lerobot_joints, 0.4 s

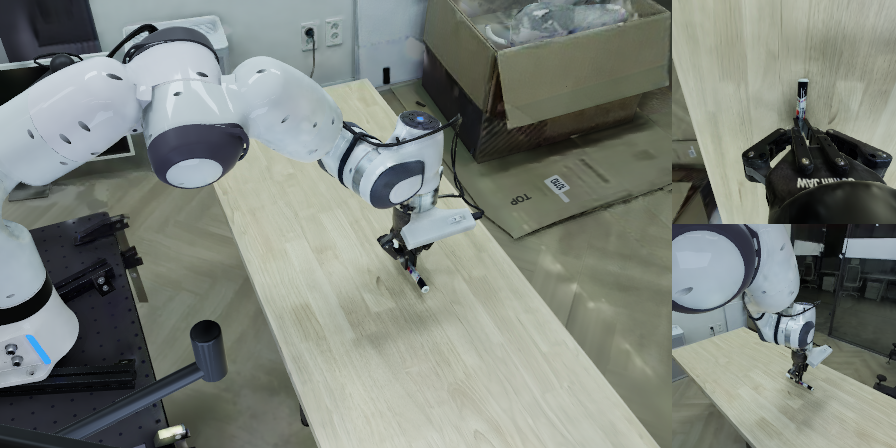R joints -23 58 24 -88 -33 140 -73, 689 -34 27, 1 -1 -100, -100 1 -1, 14. Camera 177 -853 1045, 29 66 -69, 92 -40 0
{"j1.pos": -23.4, "j2.pos": 58.0, "j3.pos": 24.0, "j4.pos": -87.6, "j5.pos": -32.9, "j6.pos": 139.6, "j7.pos": -73.4, "grip.pos": 16}

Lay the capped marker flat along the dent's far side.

{"j1.pos": -23.1, "j2.pos": 60.6, "j3.pos": 24.5, "j4.pos": -84.0, "j5.pos": -32.5, "j6.pos": 137.9, "j7.pos": -75.3, "grip.pos": 73}
